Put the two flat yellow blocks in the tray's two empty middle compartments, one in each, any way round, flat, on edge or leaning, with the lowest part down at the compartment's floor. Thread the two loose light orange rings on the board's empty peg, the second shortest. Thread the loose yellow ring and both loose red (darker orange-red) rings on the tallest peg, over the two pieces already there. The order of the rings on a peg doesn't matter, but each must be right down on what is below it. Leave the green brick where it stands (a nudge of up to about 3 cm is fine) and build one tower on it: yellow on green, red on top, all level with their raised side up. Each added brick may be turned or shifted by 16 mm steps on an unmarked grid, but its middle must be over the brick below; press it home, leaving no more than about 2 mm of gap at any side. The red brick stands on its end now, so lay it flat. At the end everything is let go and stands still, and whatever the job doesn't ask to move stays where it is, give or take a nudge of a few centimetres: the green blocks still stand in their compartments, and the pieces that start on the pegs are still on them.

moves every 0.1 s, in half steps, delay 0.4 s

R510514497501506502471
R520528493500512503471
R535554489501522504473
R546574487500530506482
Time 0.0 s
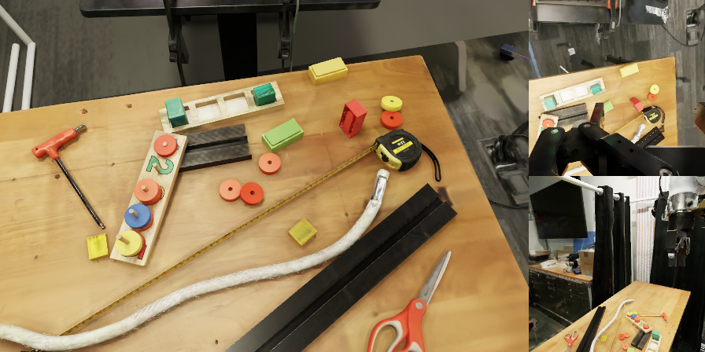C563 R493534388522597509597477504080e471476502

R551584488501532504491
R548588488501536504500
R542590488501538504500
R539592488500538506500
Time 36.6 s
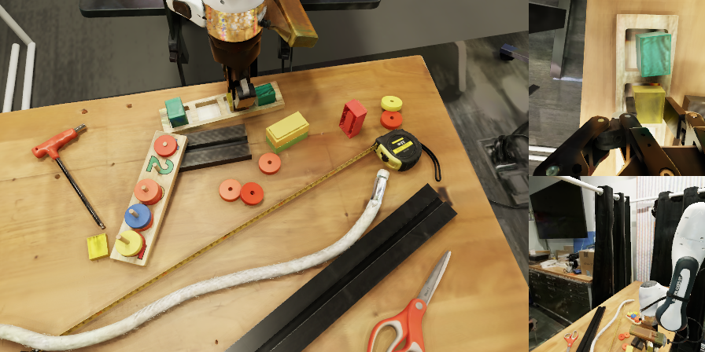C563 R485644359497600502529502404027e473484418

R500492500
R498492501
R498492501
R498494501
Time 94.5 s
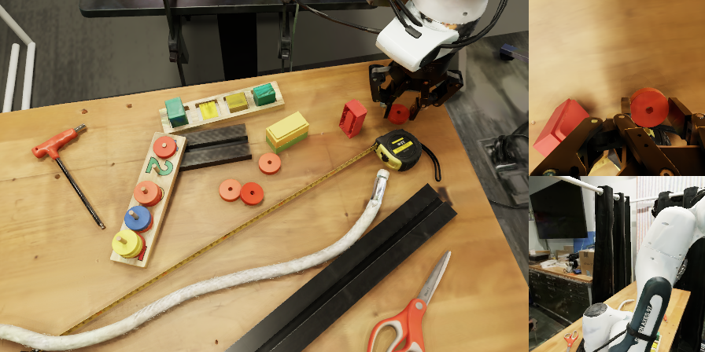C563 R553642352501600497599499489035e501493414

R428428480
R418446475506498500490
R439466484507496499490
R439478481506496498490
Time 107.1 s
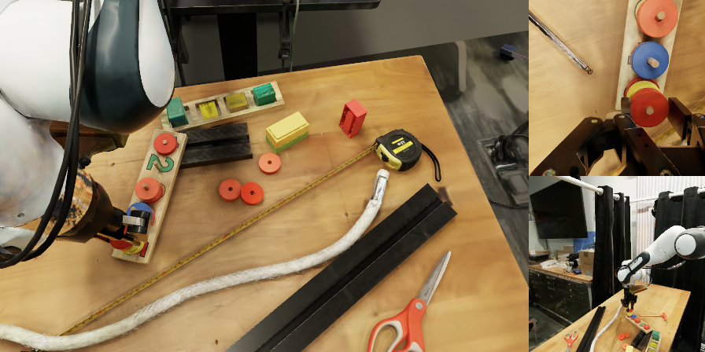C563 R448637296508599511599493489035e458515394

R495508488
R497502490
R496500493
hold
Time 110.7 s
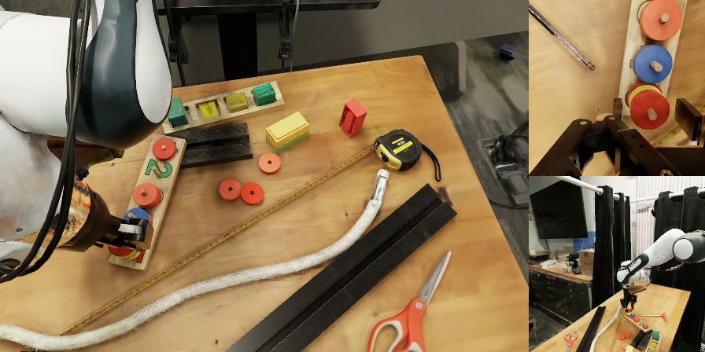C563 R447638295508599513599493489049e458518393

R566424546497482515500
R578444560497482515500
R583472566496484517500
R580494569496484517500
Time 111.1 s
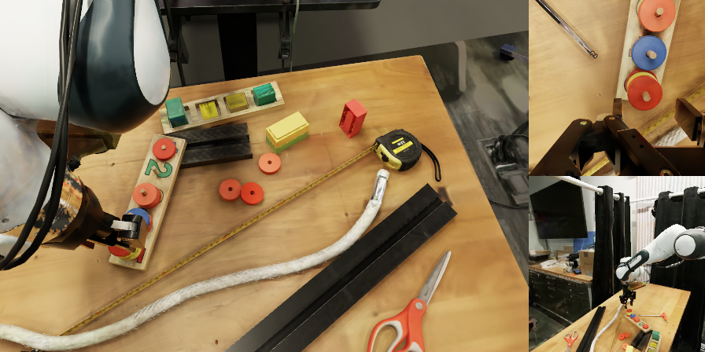C563 R447630292505599510600496492049e460514395

R577506569496484517500
R551508554496488511500
R547512549495490512500
R549516548493488514500
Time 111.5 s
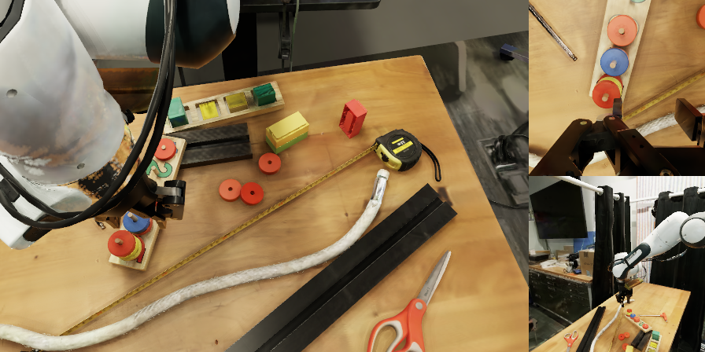C563 R460622297497600507600503501049e466503400

R558522550493486516500
R548516541496490511500
R549520539496490511500
R550524537495488512500
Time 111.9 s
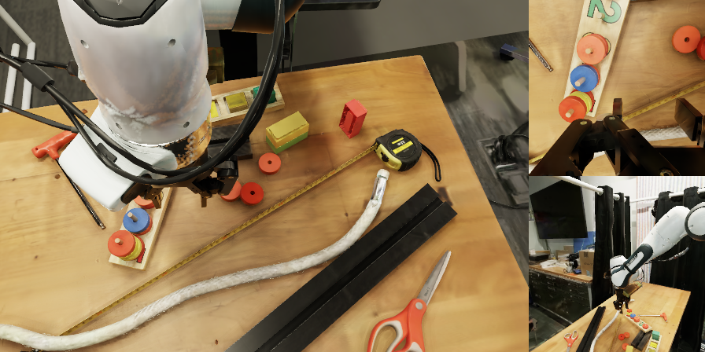C563 R470624304490599504599510508049e473497404

R554532538492486515500
R543526532493490511500
R537528529495492510500
R527526522495492510500
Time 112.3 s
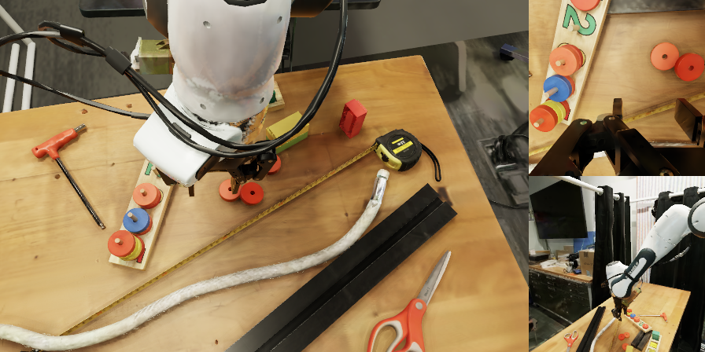C563 R480627310483599501598516514049e478495406

R520526517495492510500
R520526514495494507500
R519526510497496505500
R512522505497496505500
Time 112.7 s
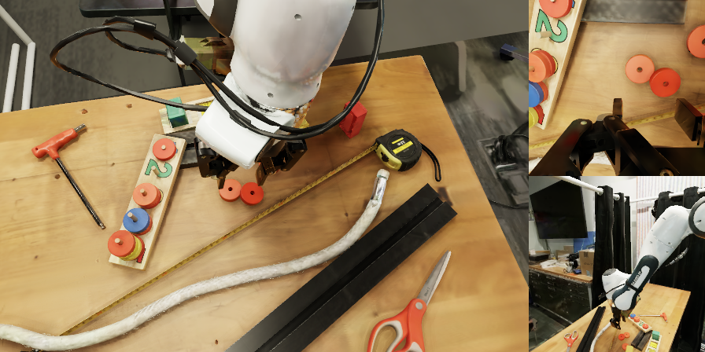C563 R488633316477597497595523520049e484495407

R507522499
R502524496
R500528494
R499530493
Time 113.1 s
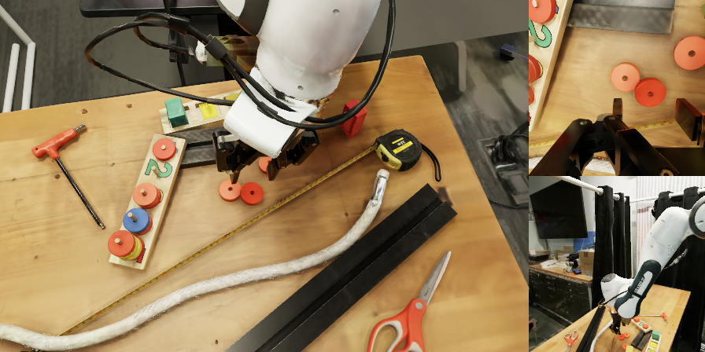C563 R492636319475597495594526522049e486495407

R501532492
R501526492
R499520490
R498514488
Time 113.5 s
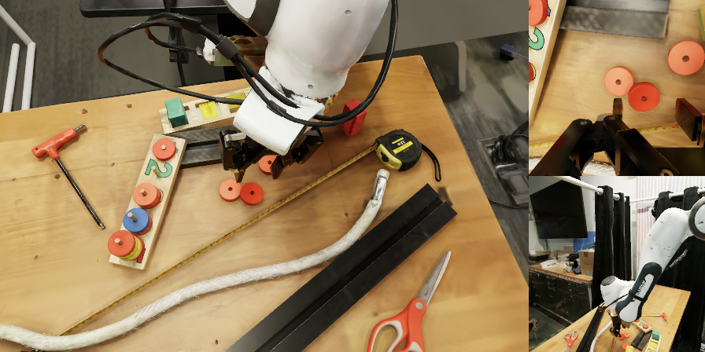C563 R493637320474596494594527523049e488495407

R497512487
R497510487
R498510488
R500508487
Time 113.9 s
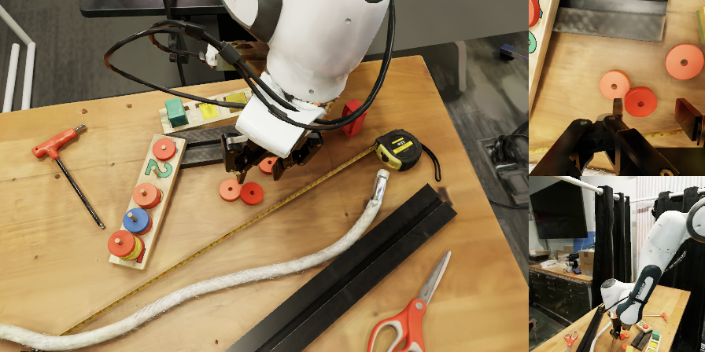C563 R493640320474596494594527523049e488496406

R501506489
R501502492
hold
hold
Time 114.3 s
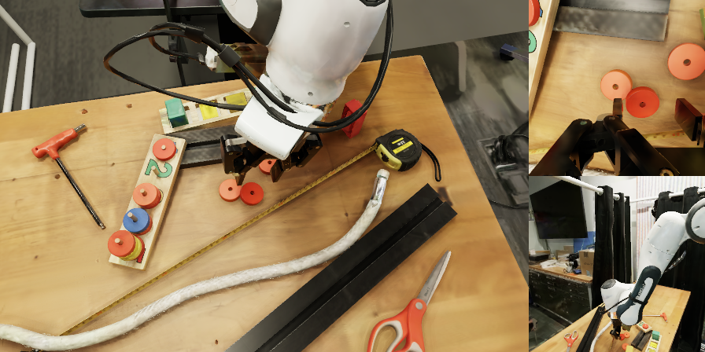C563 R493641320474596494593527523049e489497406

hold
R498498504
R498498504
R498498504
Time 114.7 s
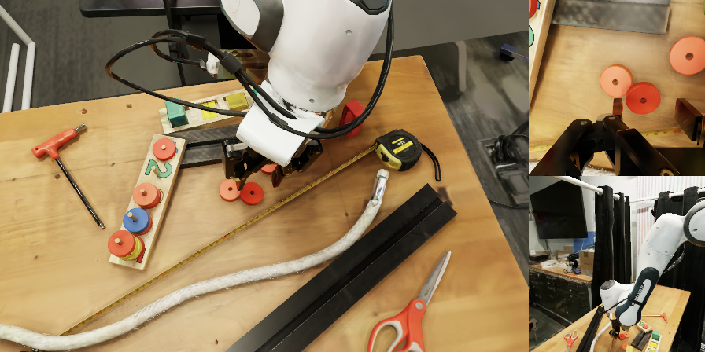C563 R493641318473596493593527523049e489498405

R498498504
R500498506
R500498506
R500498506
R500498506
R500498506
R500498506
R498498504
R500498503
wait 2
R497506500503494497500
R496514495505490496500
R495520494506484495500
R494526490508482494500
R497526490506484492500
R500530487505488493500
R503530485502490493500
R506528482500492494500
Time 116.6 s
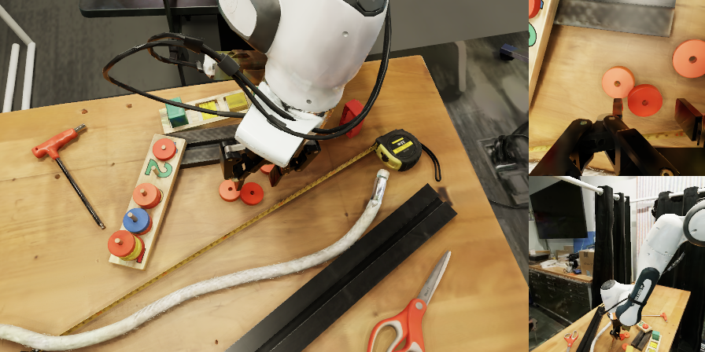C563 R492642319473596494593527526049e489498405

R509528479499492493500
R509528477499494493500
R509524477498494494500
R509520477498494494500
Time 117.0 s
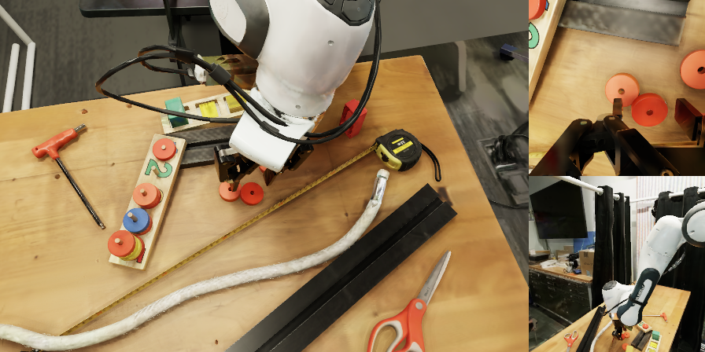C563 R490644320474596496592526530049e487499404

R507518478498494494500
R507516478498494494500
R507514478498494494500
R506514482498496494500
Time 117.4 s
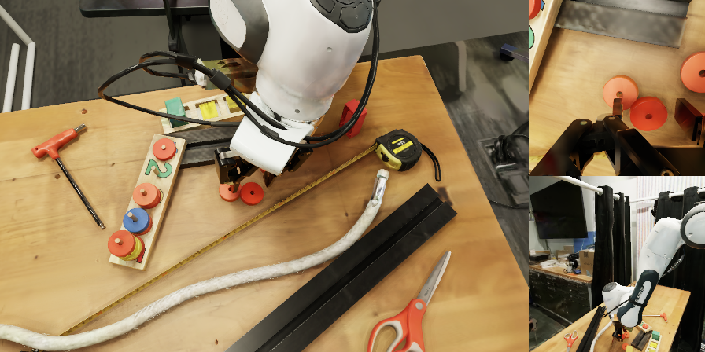C563 R490646320474597496592526530049e487500403

R504510486
R502506493
R503502497502500499460
R504498502502500499460
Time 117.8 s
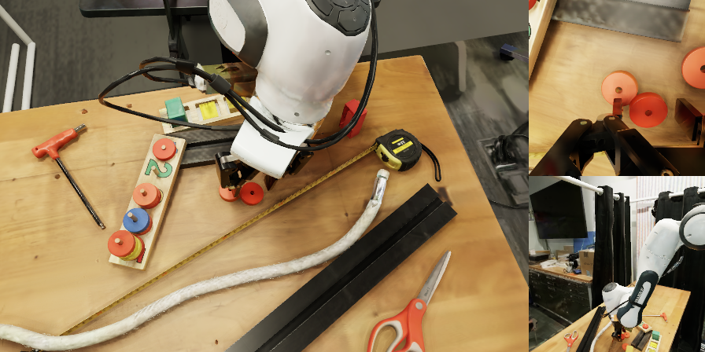C563 R491647318475597495592525532049e487501402

R503498503502500499460
R501498504500500500462
R500498506500502500464
R500498506500502500464
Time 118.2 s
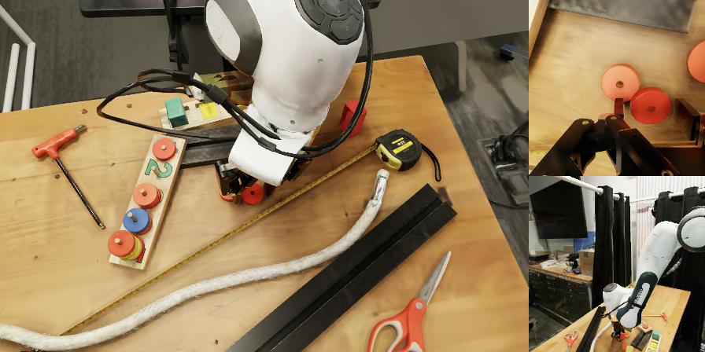C563 R491648317477597494591524533038e486503401

R500498506500502500464
R500498506
R500498506
R498498504
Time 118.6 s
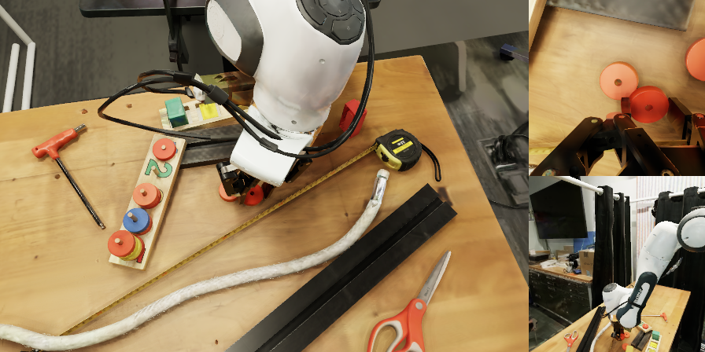C563 R491648317477597494591524533035e486503401

R498498504
R498498504
R498498504
R498498504
R498498504
R498498504
R498498504
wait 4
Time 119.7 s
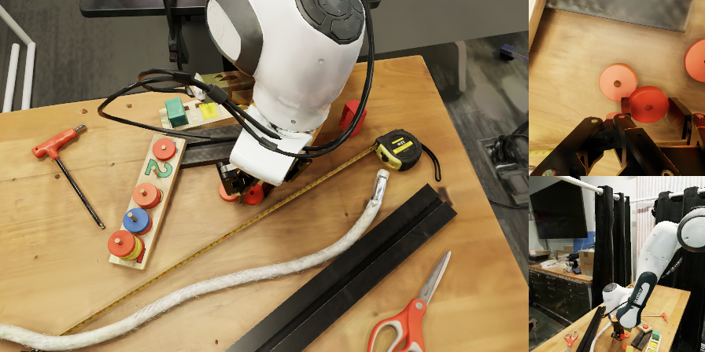C563 R491648317477597494592524532035e486503401

hold
hold
hold
hold
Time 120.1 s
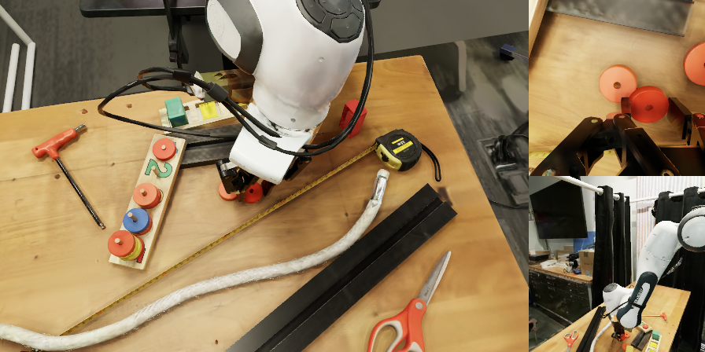C563 R491648317477597494592524532035e486502402

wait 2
R502484499
R502468499
R489438493496506495490
R478414493495512491490
R448400482491518487490
R421398475489522481490
R410416472489520481490
R412436470489516481490
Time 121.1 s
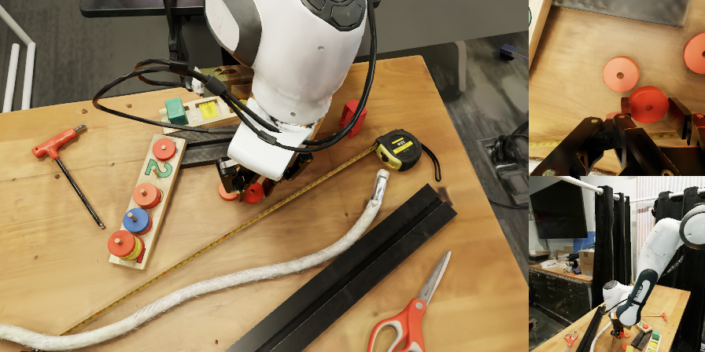C563 R491643315478597492593523530035e485500403

R423456471490512482490
R432472469491510484490
R433480465491510484490
R432482461490510482490
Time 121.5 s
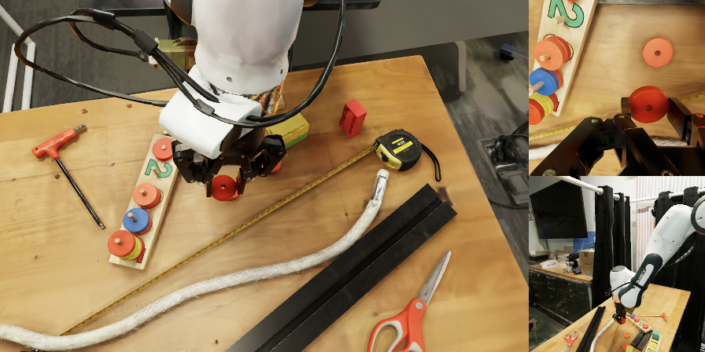C563 R478627309485598487598517514035e478492409

R427490454490510482490
R425496449489510483490
R425504446489510483490
R453510454492506488490
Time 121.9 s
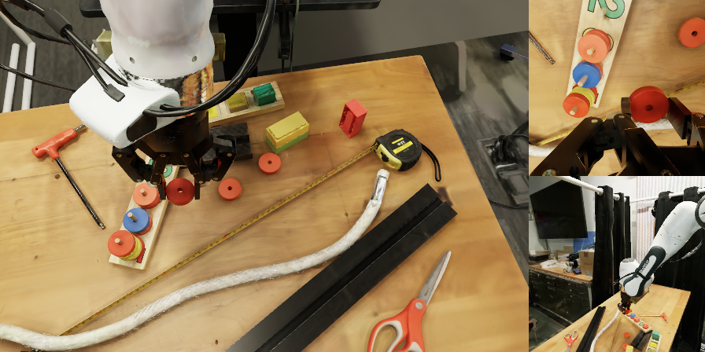C563 R467623306490598483599510505035e472491410

R462528456494504490490
R474538457494502490490
R478544459494502490490
R475542461494500490490
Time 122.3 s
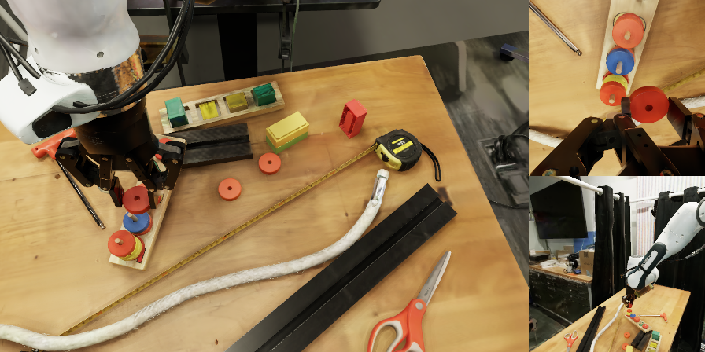C563 R454620301496597478600503495035e465491410

R477538464494500492490
R483530467495498494490
R491528471496496495490
R498528473498496494490
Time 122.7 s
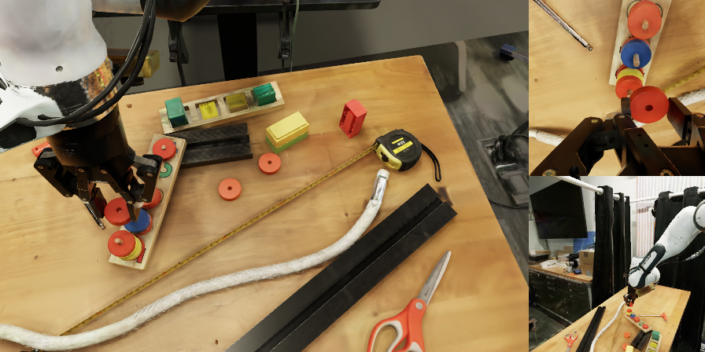C563 R450623299498597476600499491035e462494408

R499530474499494496490
R499532477497494497490
R499532477497494497490
R497528479497494497490
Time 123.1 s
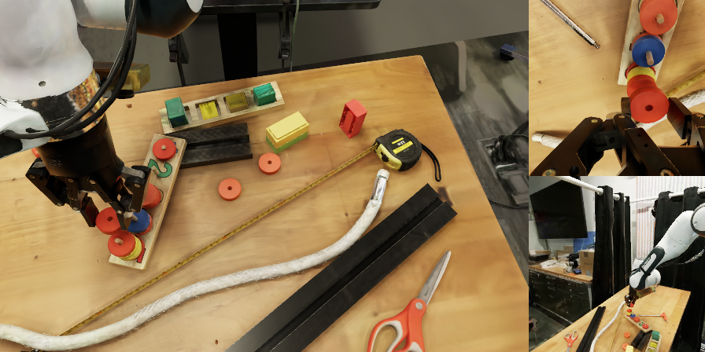C563 R447626297499597474599498489035e459496406

R499522480497494497490
R499516480497494497490
R499514480499494498490
R502512480500494497490
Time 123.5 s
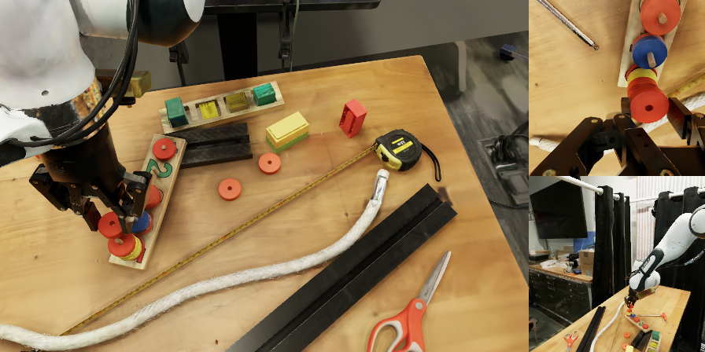C563 R447629297500597474599497489035e459498405

R502512480500494497490
R500514484
R499512490
R499508496
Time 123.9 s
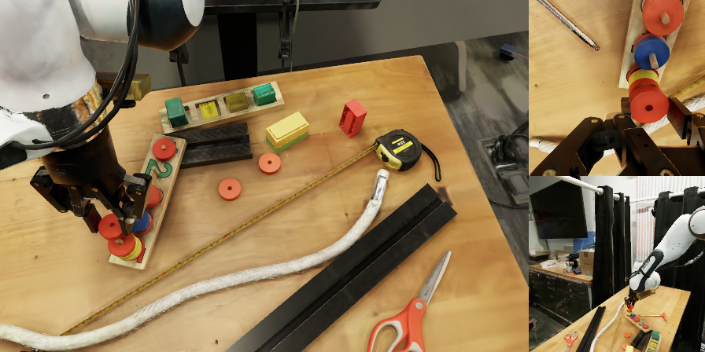C563 R447630296500596474599497489035e458499405

hold
R503498503
R502496506
R502496506
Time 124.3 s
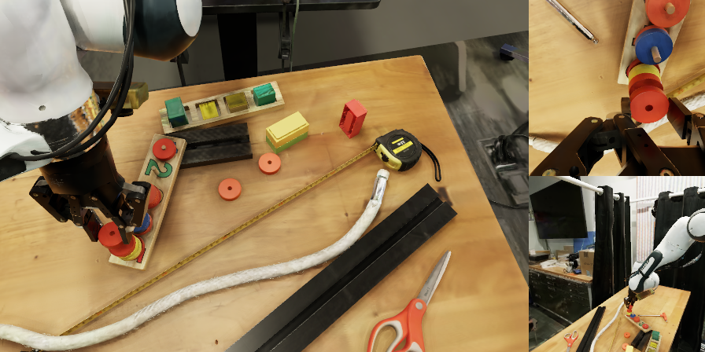C563 R446631294501596473600496491035e457501403

R501496507
R500496506
R500496506
R500494506
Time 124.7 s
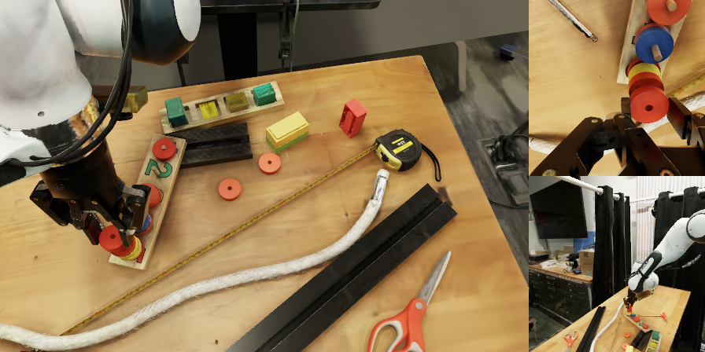C563 R447632293502596473600496492035e457502403

R500494506
R500494506
R501496504
R500496506
R500498506
R500500506
R501500504
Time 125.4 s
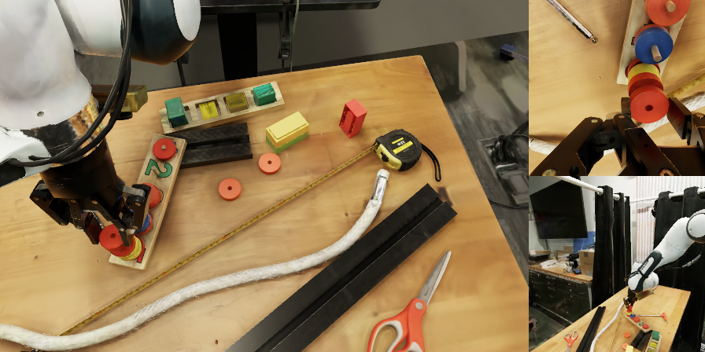C563 R447631293502596474600496492035e457501403

hold
hold
hold
hold
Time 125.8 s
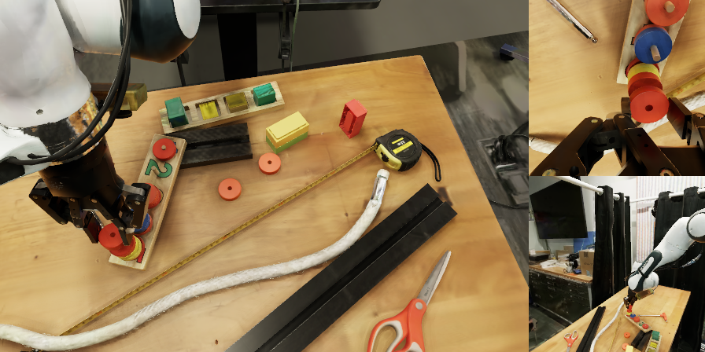C563 R447631294502597474600496492035e457501403

R502502499
hold
R502506499
R500508497
R499510496
R500510494
R499512493
R498514491
R498514491
R497516490
R497516490
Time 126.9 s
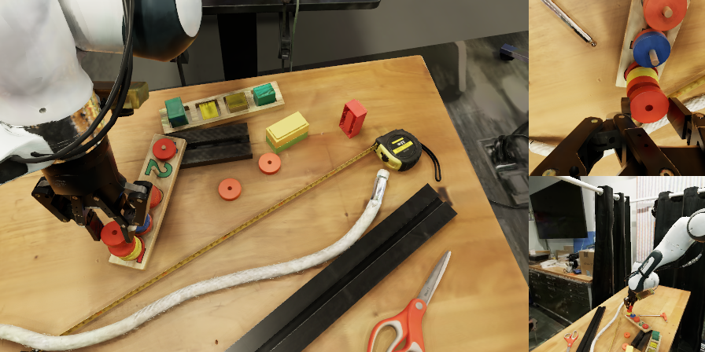C563 R447632295502597475600496492035e457501403

R498516488
R498516488
R498516488
R498516488
R498516488
R500514487
R498510486
R498506486
R499506490
R499506493
R500506497
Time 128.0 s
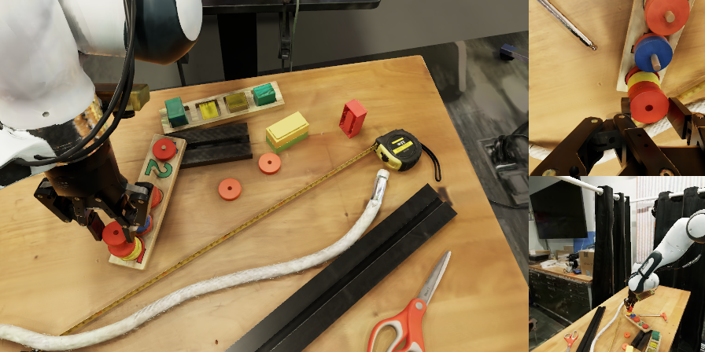C563 R447633295502597475600496492035e457502403

R500506500
hold
R499496498
R499490498
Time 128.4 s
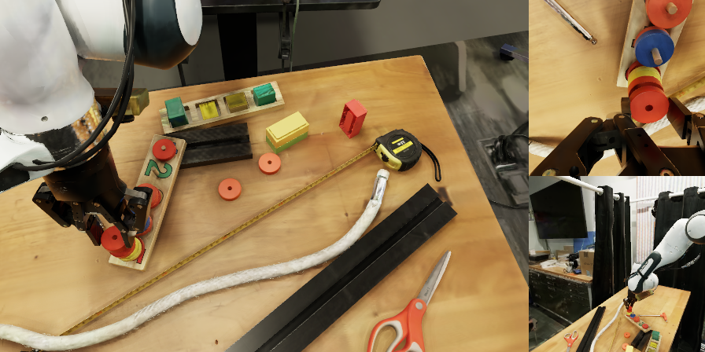C563 R447633293502597474600496492035e457503402

R500490500
R500492500
R500494503
R501494504
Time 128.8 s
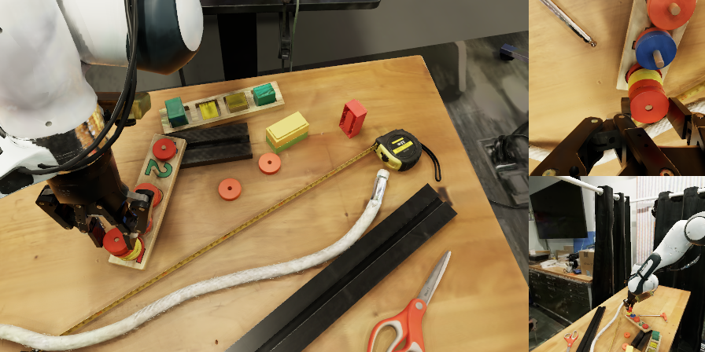C563 R447635293502597474600496492035e457503401

R501494504
R501494504
R501494504
R501496504
R502498506
R501500507
R501500507
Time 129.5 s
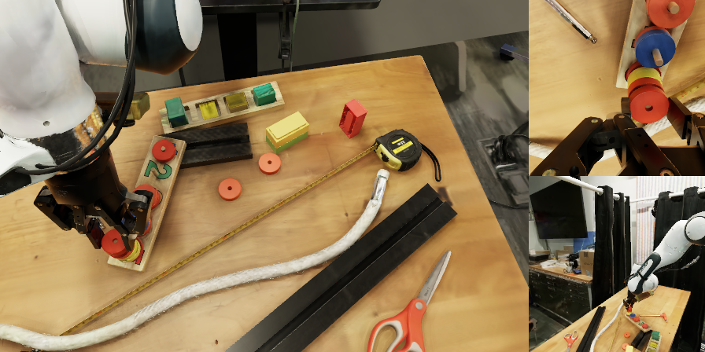C563 R447634293502596473600496492035e457503401

R501500507
R501504507507500499490
R501508504512500498490
R500512503520500499490
R499514498526498496490
R498512491529498497490
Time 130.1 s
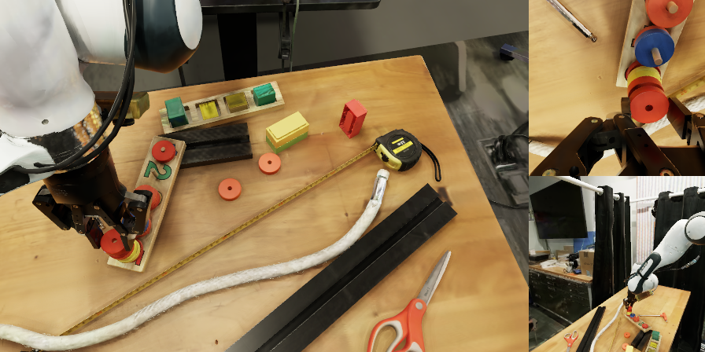C563 R447634293502596473600496492035e457503402

R497514484527498495490
R495518478519500497490
R493522477510500499490
R495524478
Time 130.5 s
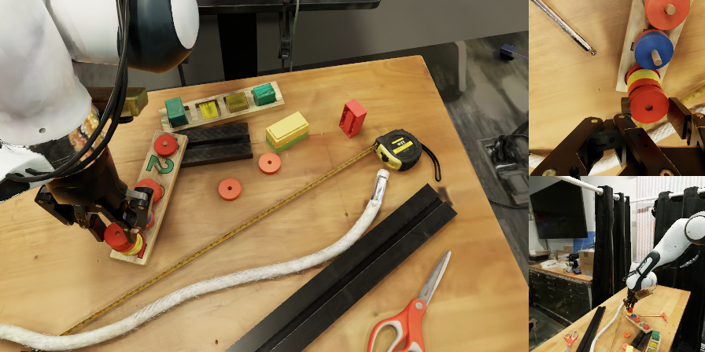C563 R447634296503599483600495491035e457503401

R494524481
R496522483
R494522484
R495522485
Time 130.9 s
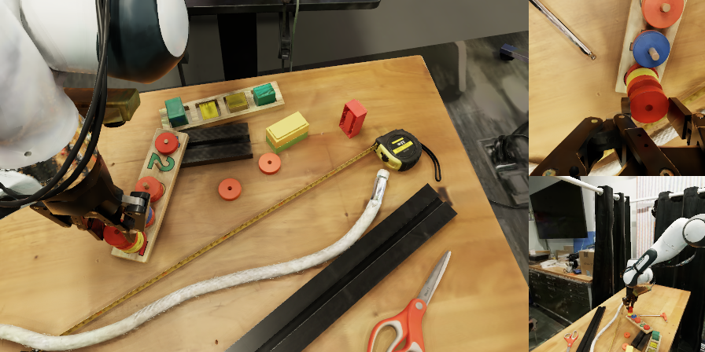C563 R447633295505600492599495491035e457505400

R497522490
R498520494
R497520497
R497520497
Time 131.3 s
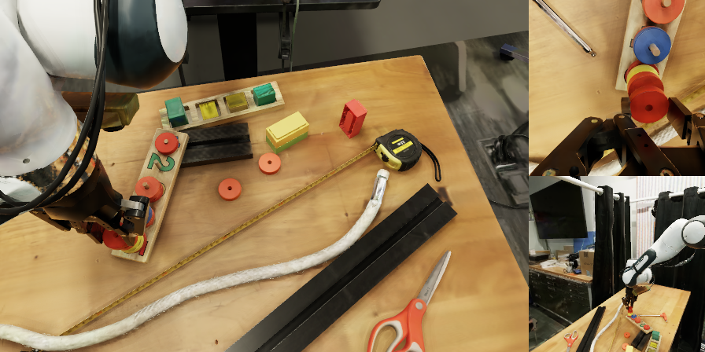C563 R447633294504600493599495491035e458506399

R497520497
R499504498
R498488501
R498488504496500501490
R498488507490500501490
R501488510486500502490
R500488513481500503490
R500488518479500503490
R500488524479500503490
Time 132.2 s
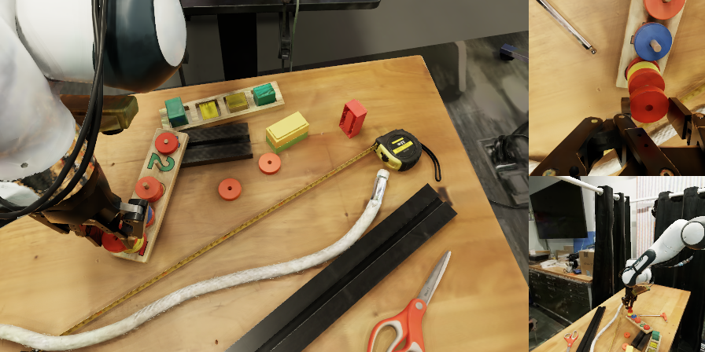C563 R447633294504600493599495491035e457507399

R499488527479500503490
R501488528480500501490
R500490531480500501490
R500490531480500501490
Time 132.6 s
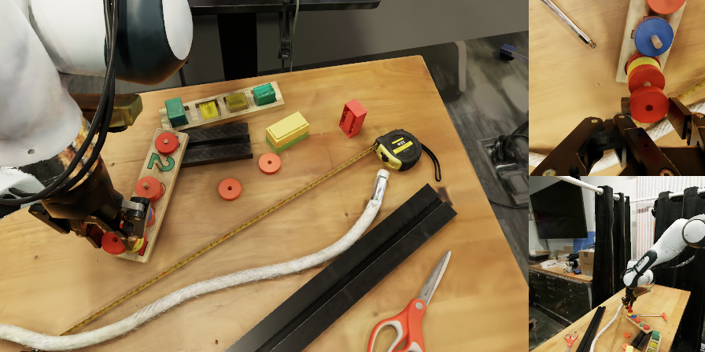C563 R447633293503599485600496491035e458505400

R502490530486500502490
R502490527492498499490
R502490524
R501490520
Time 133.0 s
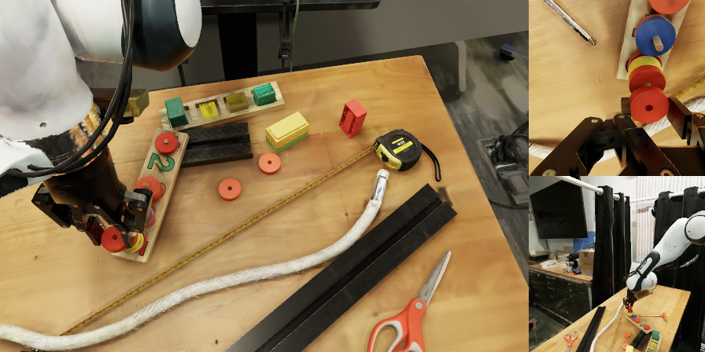C563 R447633294501597475600497491035e458502402

R500490516
R502490512
R502490506
R503490500
